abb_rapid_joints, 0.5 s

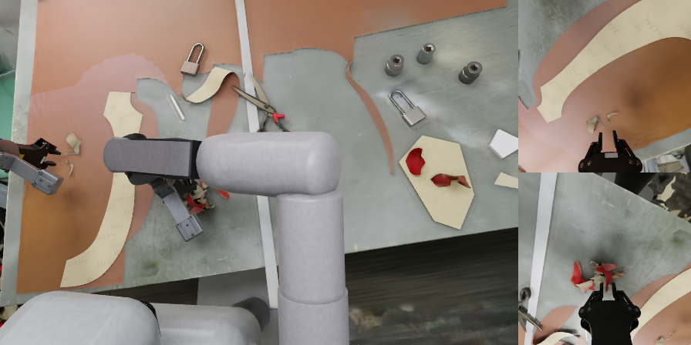R joints 110 -1 -116 -86 6 -39 61, 330 87 43, 0 0 -100, -51 86 0, 19. L joints -120 83 126 -94 6 -19 -69, 421 455 61, 25 1 -97, -84 50 -21, 24. Camera 148 -206 852, 28 14 -95, 4 -99 -13
T_ROB_R: MoveAbsJ [110.0,-0.7,-115.7,-86.3,5.5,-39.3,60.8], vmax, fine, tool0;
T_ROB_R: g_MoveTo 18.6;
T_ROB_L: MoveAbsJ [-120.2,82.8,126.2,-93.8,6.5,-19.2,-69.2], vmax, fine, tool0;
T_ROB_L: g_MoveTo 24.2;

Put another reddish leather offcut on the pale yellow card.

T_ROB_R: MoveAbsJ [108.4,-0.9,-116.4,-86.1,3.8,-38.9,59.8], vmax, fine, tool0;
T_ROB_R: g_MoveTo 17.6;
T_ROB_L: MoveAbsJ [-122.0,82.9,124.8,-96.1,4.9,-17.3,-72.2], vmax, fine, tool0;
T_ROB_L: g_MoveTo 24.1;
